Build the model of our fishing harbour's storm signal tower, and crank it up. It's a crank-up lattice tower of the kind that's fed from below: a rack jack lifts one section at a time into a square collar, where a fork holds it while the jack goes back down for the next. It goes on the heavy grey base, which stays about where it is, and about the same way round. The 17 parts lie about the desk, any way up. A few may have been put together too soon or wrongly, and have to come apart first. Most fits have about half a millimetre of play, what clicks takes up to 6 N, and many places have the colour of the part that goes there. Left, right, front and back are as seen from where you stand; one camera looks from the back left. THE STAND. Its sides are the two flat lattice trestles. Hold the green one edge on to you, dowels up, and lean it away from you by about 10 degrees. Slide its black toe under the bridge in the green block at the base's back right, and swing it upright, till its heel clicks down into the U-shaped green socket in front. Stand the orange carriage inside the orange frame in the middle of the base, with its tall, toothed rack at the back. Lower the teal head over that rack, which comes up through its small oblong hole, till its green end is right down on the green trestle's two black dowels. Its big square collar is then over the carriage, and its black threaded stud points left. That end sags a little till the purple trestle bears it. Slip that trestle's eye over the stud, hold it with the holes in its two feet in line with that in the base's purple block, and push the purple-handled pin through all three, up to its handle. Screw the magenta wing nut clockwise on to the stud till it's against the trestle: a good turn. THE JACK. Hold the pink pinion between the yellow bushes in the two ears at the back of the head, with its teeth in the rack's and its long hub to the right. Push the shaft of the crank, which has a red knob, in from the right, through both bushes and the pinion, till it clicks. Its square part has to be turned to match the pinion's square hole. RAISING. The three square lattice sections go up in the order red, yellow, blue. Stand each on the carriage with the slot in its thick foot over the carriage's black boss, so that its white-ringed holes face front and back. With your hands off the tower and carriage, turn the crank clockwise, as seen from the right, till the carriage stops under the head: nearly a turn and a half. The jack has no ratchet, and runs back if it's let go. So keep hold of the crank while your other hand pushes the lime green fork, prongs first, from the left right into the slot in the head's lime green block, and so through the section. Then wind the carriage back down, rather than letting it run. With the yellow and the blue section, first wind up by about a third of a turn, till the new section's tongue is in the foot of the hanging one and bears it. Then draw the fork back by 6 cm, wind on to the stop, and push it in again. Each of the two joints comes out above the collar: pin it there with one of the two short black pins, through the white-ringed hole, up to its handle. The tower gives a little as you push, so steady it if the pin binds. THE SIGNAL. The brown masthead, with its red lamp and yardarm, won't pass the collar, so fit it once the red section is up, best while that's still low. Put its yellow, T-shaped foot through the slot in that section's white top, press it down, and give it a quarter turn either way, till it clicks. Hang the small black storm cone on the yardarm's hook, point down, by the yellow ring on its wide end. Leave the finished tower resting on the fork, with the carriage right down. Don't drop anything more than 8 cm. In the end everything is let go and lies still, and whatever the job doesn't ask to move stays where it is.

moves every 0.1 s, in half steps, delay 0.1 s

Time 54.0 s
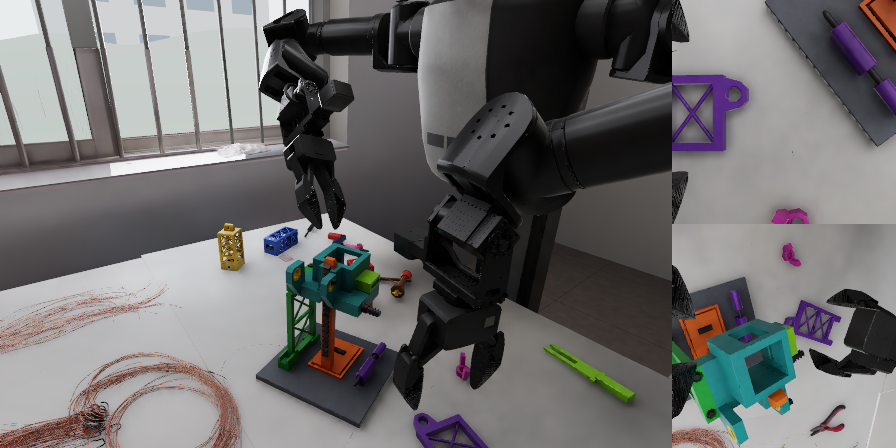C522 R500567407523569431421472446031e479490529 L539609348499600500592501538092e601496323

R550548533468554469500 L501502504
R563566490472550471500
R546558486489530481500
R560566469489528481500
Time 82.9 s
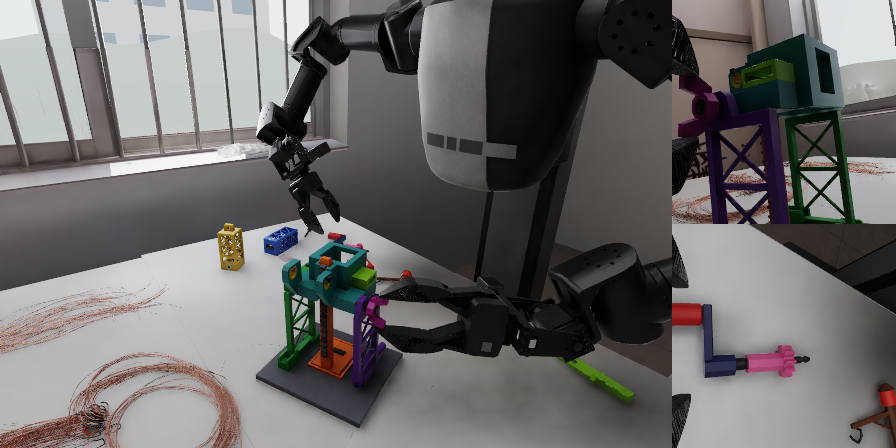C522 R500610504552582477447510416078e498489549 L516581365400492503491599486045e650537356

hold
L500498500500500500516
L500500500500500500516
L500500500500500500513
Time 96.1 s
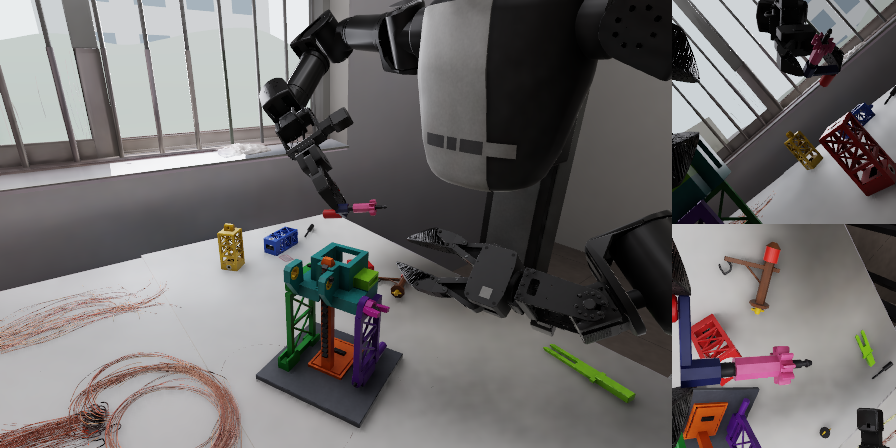C522 R506577450544565438471445422067e500487550 L528568390429502570458579456037e649525344

R504422395465490517490 L491474556569512464500
R505434411471492515490 L488474556569512464500
R506446425476492513490 L488476556569514464500
R504464446484494509490 L489476552569516466500
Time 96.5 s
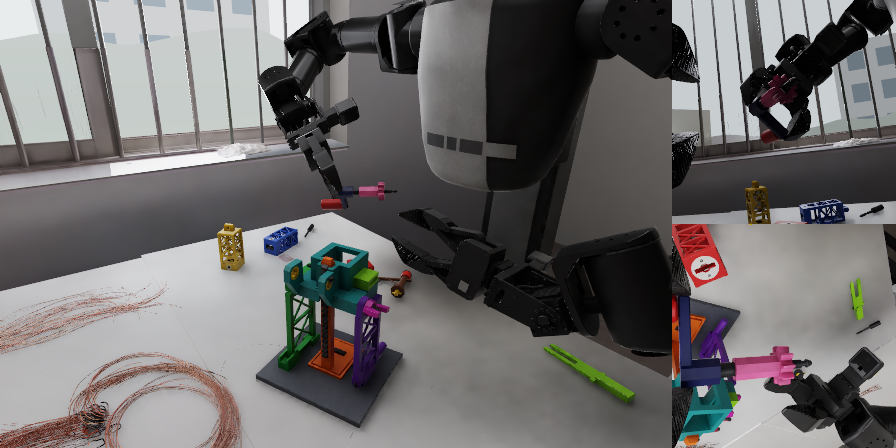C522 R506564430542554427482426435067e495488547 L527562402433484572483598506037e642533346

R505472461488496505490 L490478549566516466500
R501486480495498504490 L491484542554514474500
R502492493 L495488536545512479500
R500494497 L495492525532508485500
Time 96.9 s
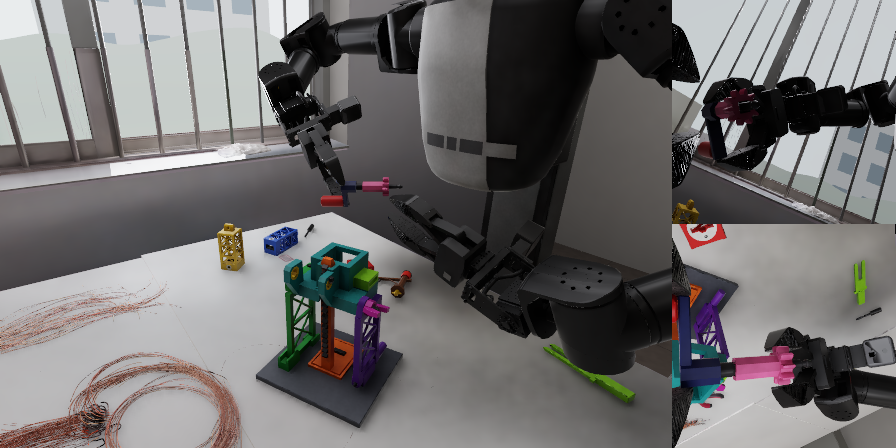C522 R507560424542551425486422439067e493489545 L525557411435467568506587549037e634542351

R500494497 L499496520523506490500
R497496497 L498498510512504495500
R497496497 L498500504
hold
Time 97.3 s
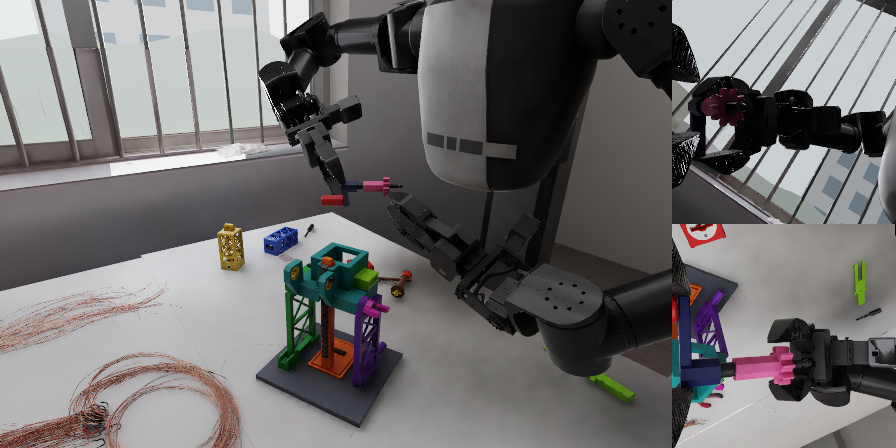C522 R507559424542552425487422439067e493489545 L525556414435462566513579559037e632544353

hold
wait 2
L486492512
L474486522501500502500
L467478529
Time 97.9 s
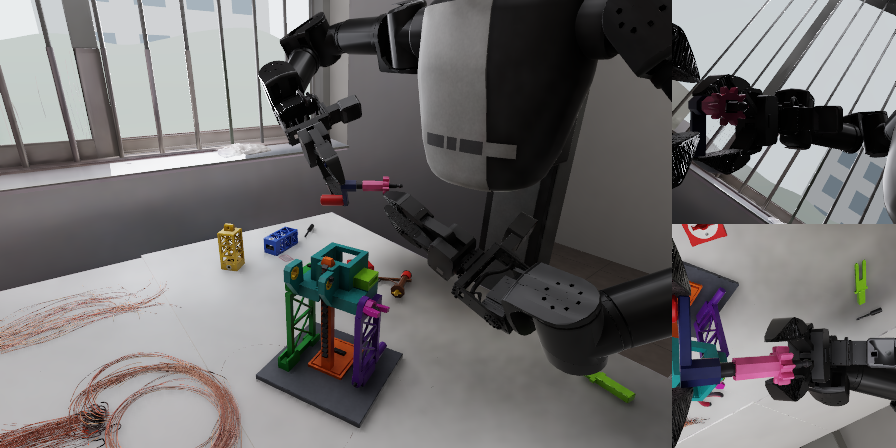C522 R507559424542552425487422439067e493489545 L523556415435462566514579559037e631545354

L467478532501500504500
L471480528
L479484524
L489490512500500500471
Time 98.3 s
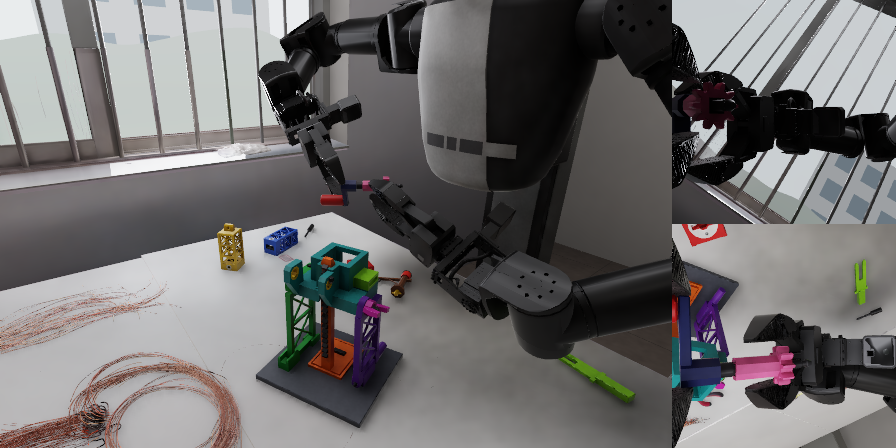C522 R507559424542551425487422439067e492489545 L517552421436460566512579560037e627548356

L495494504500500500471
L497498500500498500479
L500498500500498500491
L500498500500500500491
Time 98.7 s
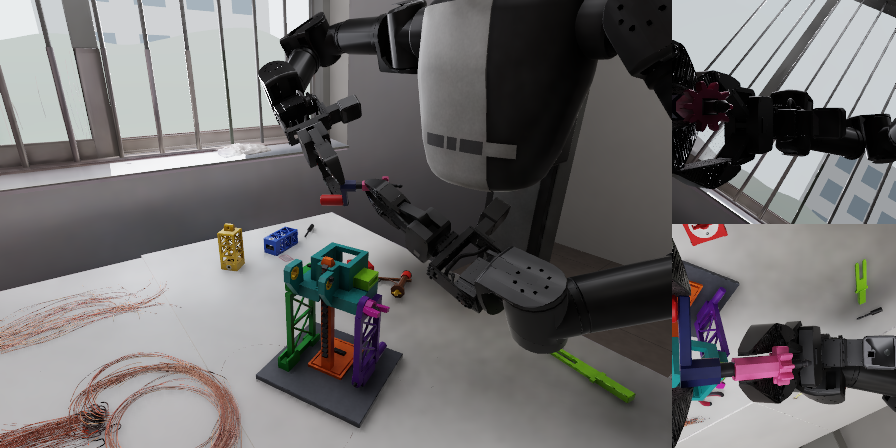C522 R507559424542551425487422439067e492489545 L516551422435460565512579560018e627548357

L500498500500500500491
L500500500
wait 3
R494500502 L510500499
R484500503 L519498497
R474502504 L522500494
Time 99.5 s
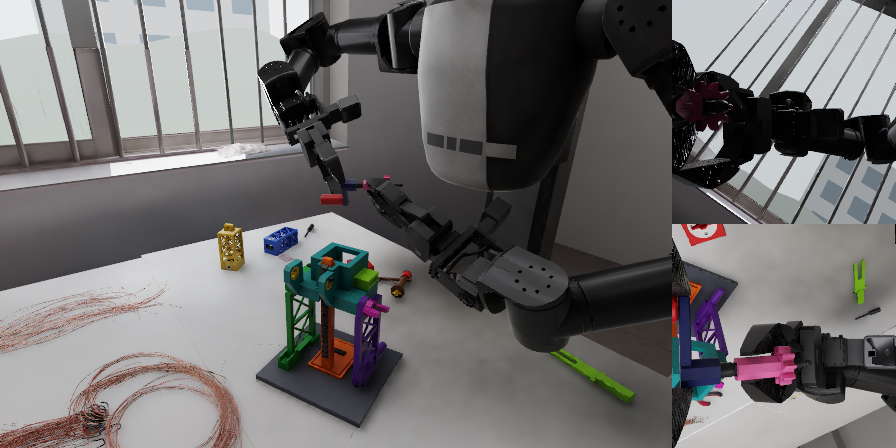C522 R507559424542551425487422439067e492489545 L517551422435460565512579560018e628548357

R473502502 L522500494
R474502504 L520500496
R474502504 L520500496
R474502504 L523500496
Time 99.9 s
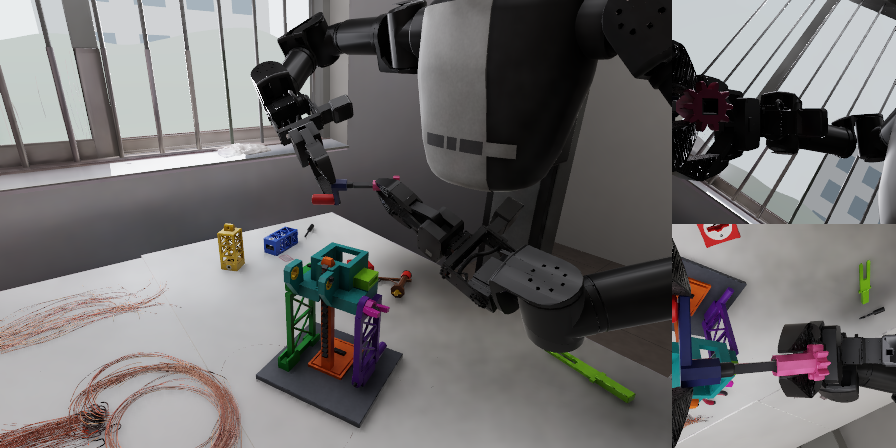C522 R502559425542551425487422439067e491489544 L521551421435460565512579560018e631546356

R474502504 L523500496
R474502504 L523500496
R476502503 L520500496
R486502502 L511500498
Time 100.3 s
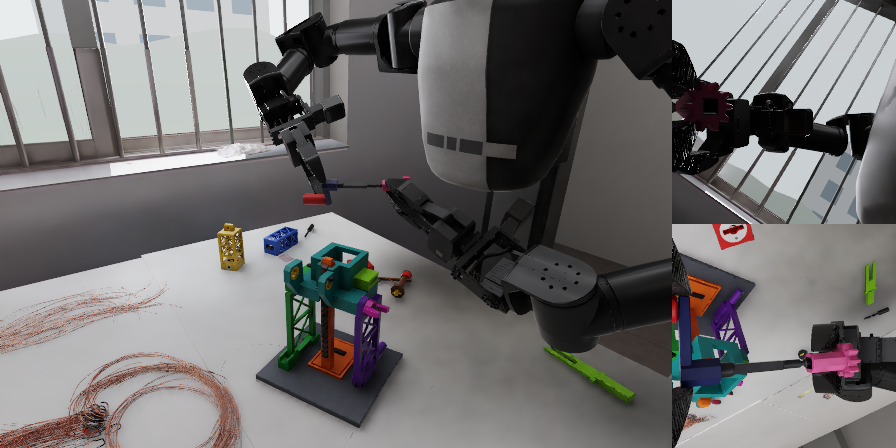C522 R498559425542551425487422439067e490489543 L525551420435460565512579560018e634545355

R493500501 L504500499
hold
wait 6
R493502498500504500490 L503504482488504508490
R485504498500508500490 L505506464478508514490
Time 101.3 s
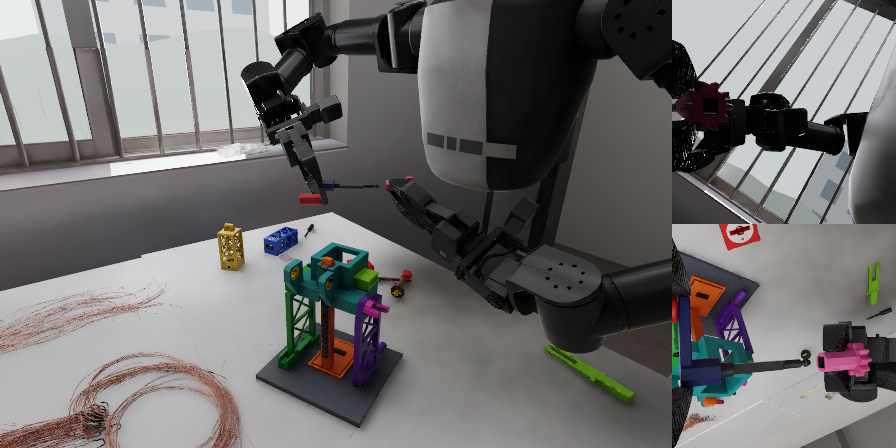C522 R496559425541551425487422439067e490489543 L527551420436461566512580559018e634544354

R475508495503514500490 L477506428460510524490
R471512494506518500490 L454504410447514533490
R465514491507520499490 L418494391439514537490
R461516489507520499490 L401488390435514535490
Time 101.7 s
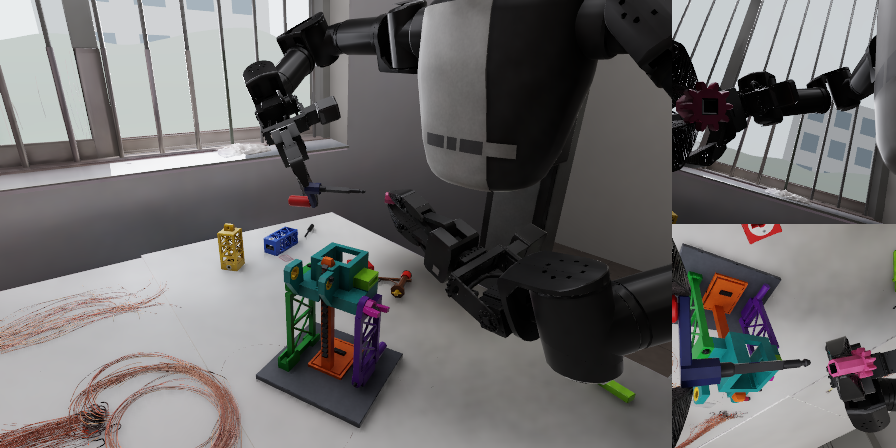C522 R490561424532554422481423439067e491489544 L523554407450474583501595531018e623539345

R458520486506520498490 L391484391434512534490
R459522480507520496490 L391482393433510529490
R457528469509516495490 L394492406433510524490
R456530462508512493490 L399504415435510520490
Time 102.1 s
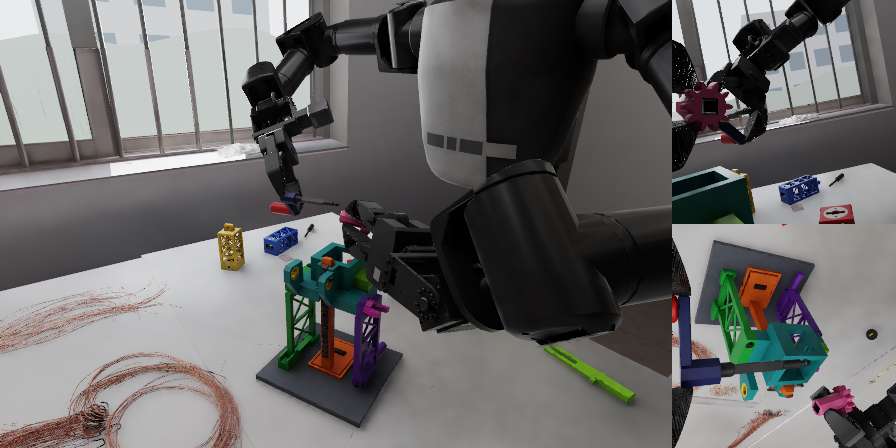C522 R480564420521557421470427439067e489490542 L504555385461509592481597483018e598528336

R448536450510510494490 L423528445445510513490
R443540444512510492490 L444546469457510508490
R448536434512506492490 L469550492473508502490
R451536431516504494490 L483536502486506502490
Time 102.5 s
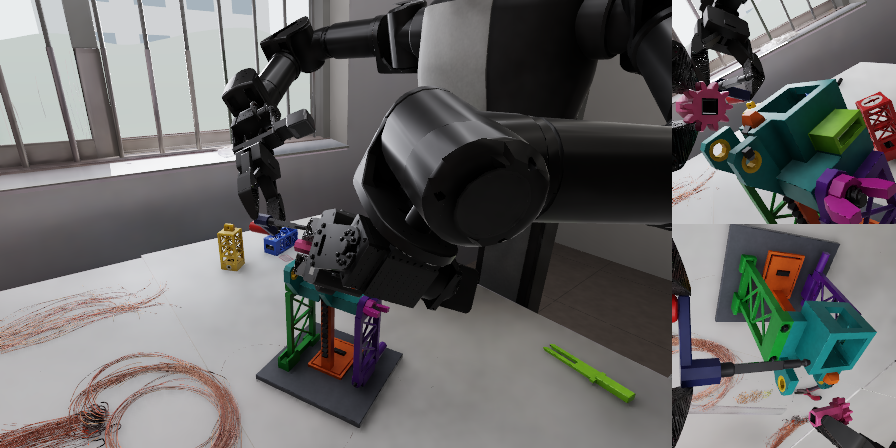C522 R469572409519562424461433436067e481493531 L490562374465538586471583451018e584517334

R465528435514502495490 L493518501493502501490
R477520443511502498490 L496506501
R486516459509502498490 L497498503
R494510468506500498490e484496461 L497496503e497490497
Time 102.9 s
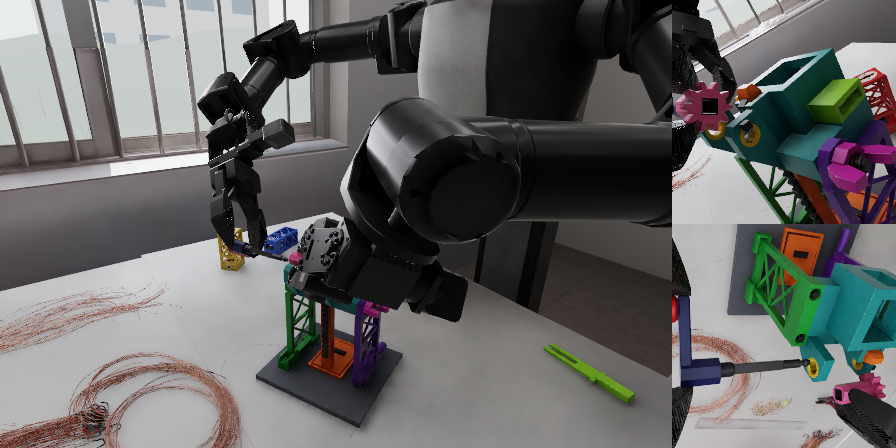C522 R463577397520568430458441431067e473496517 L489566374466542584470580448018e582516335

R495508486e490494477 L497498503e497490497
R497506497
R497504503
hold
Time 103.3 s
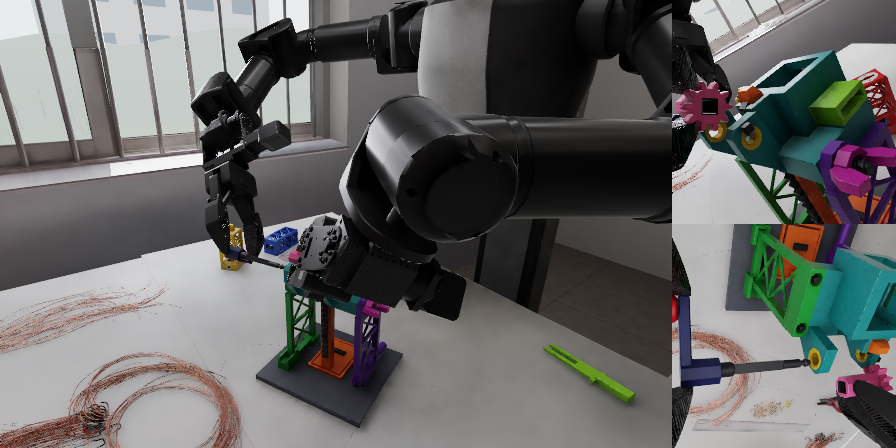C522 R462578394520570431458443430067e471496513 L488565374466542584470580448018e581516334

hold
R501504502
hold
hold
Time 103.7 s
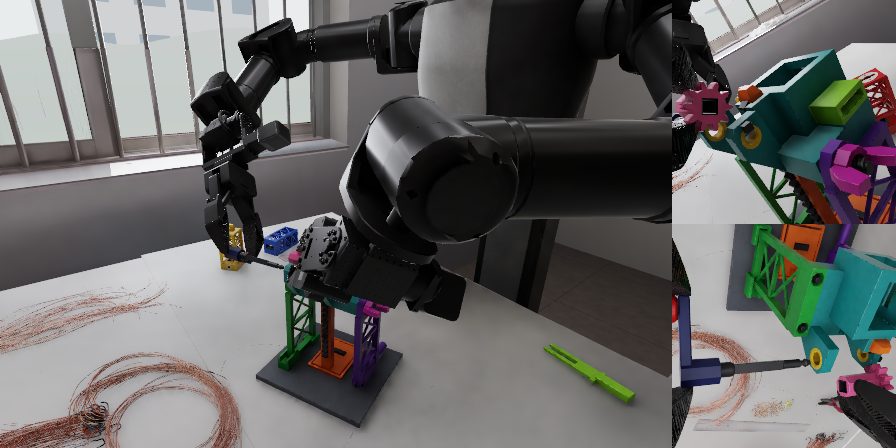C522 R462578394520570431457443430067e471496513 L488565374466542584470580448018e581516334

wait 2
L500504503501502502490
L497508505503502503490
L500512503
L504514505
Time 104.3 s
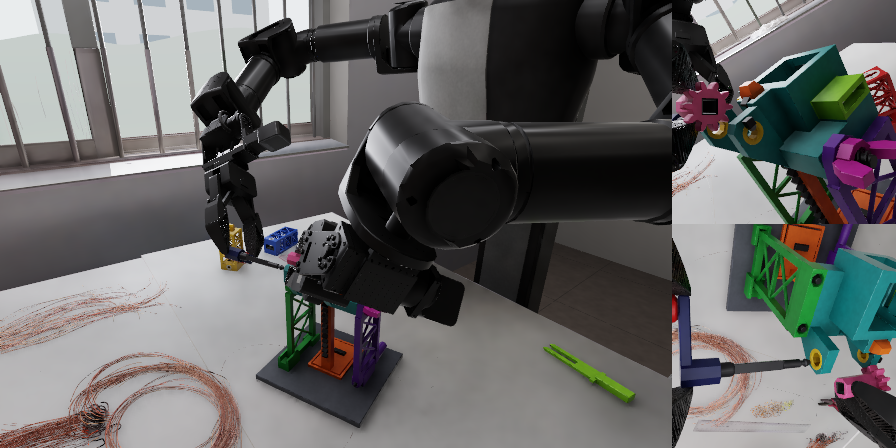C522 R462578394520570431457443430067e471496513 L488566374466541585469580449018e581516335

L504510502
L503504503
hold
hold
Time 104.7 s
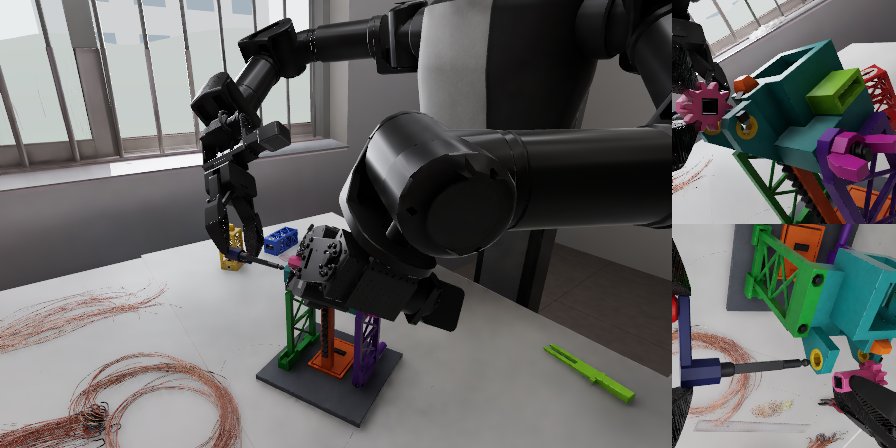C522 R462578394520570431457443430067e471496513 L488567374466541585469580449018e581516335

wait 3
L501506502
L501508502
L500512503
L500510503
L500510503
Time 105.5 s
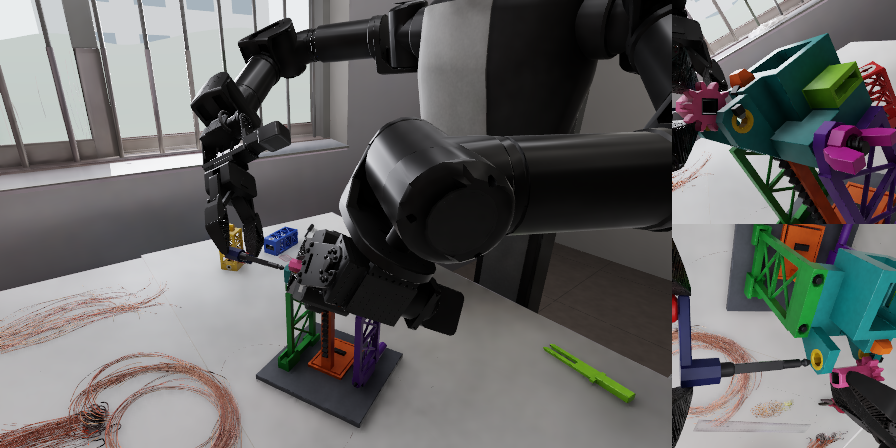C522 R462578394520570431457443430067e471496513 L488569374466541585469580449018e581517335

L501510502
L501510502
L501508502
L498510501
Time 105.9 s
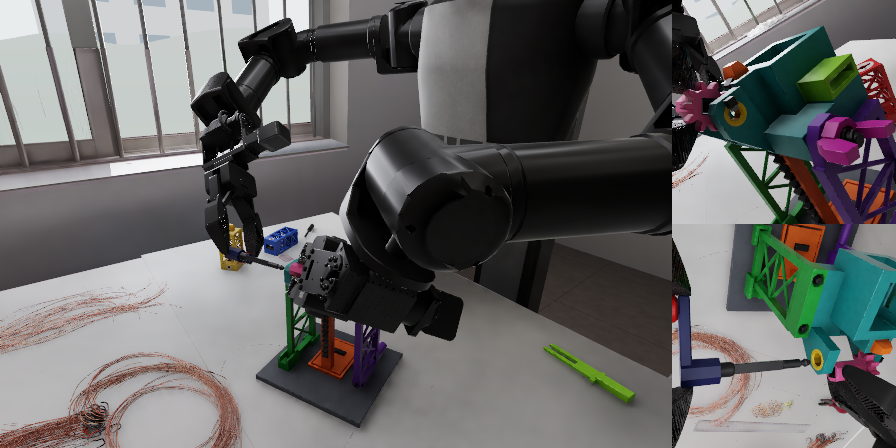C522 R462578394520570431457443430067e471496513 L488570374466541585469580449018e581518335

L500512503
L500512503
L500508503
L501504504
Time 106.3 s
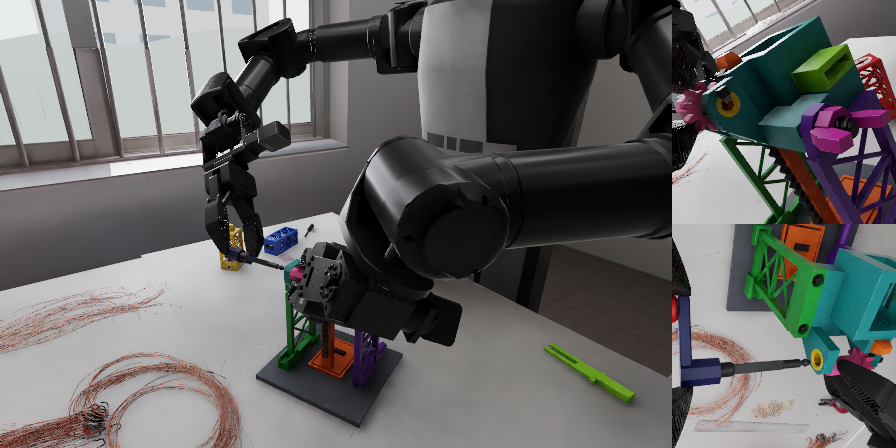C522 R462578394520570431457443430067e471496513 L488573374466541585469580449018e581518336

L502502509
L505502512
L504500507
hold
